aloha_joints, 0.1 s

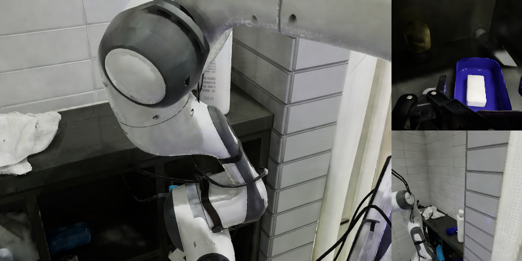R joints 6 84 -16 -103 -125 124 16, 458 -294 44, 48 -78 -39, -85 -53 1, 88. Camera 73 412 738, 43 -75 -51, -87 -50 0
[0.113, 1.463, -0.280, -1.796, -2.190, 2.171, 0.274, 1.00]

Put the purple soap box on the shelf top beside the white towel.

[0.094, 1.444, -0.282, -1.807, -2.240, 2.206, 0.286, 1.00]
